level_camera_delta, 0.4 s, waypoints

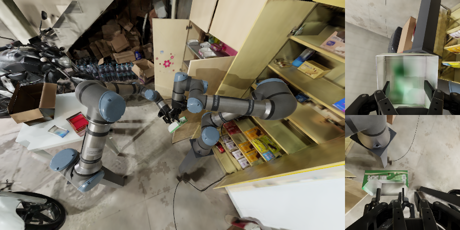R 85 657 465, -1 95 -30, -70 -22 -68, 30. L 111 744 483, 62 28 -73, 70 22 68, 74. Camera 1078, 8 79 61, 99 -11 0

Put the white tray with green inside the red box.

R499485506500500500499 L500500500500500500513
